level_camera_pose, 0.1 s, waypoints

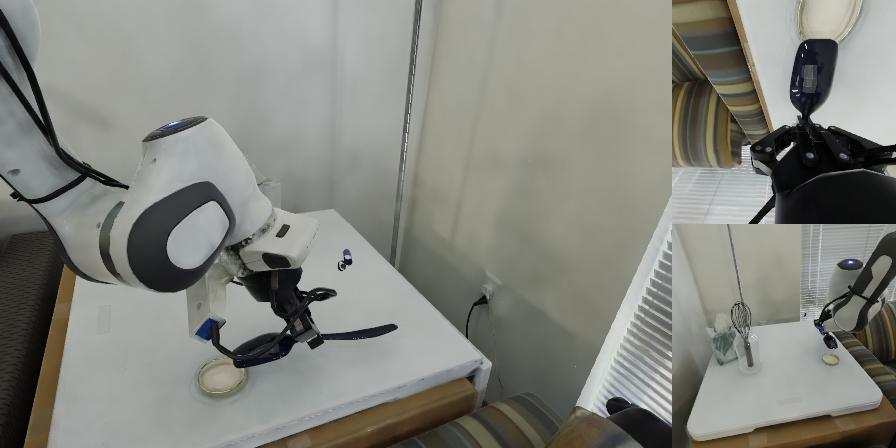R -10 416 472, 42 90 14, -33 1 95, 10. Camera 477, 3 44 90, 100 -6 0
R498604368542590514467501595010

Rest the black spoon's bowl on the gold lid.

R486604364542590512473499596000
